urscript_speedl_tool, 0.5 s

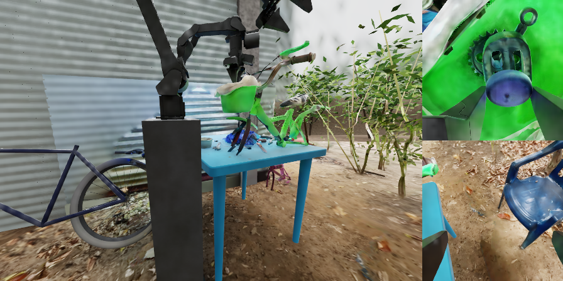R 233 -253 444, 75 65 6, 8 1 -100, 86. L 119 -139 714, 4 100 -2, -42 0 -91, 33. Camera 205, 0 19 98, 100 0 0

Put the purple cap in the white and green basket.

speedl(in_tool([0.000, 0.000, 0.000, 0.00, 0.00, 0.00]), a=5) # right
rq_move(1) # right
speedl(in_tool([0.003, 0.000, 0.036, 0.02, -0.04, 0.00]), a=5) # left
rq_move(255) # left
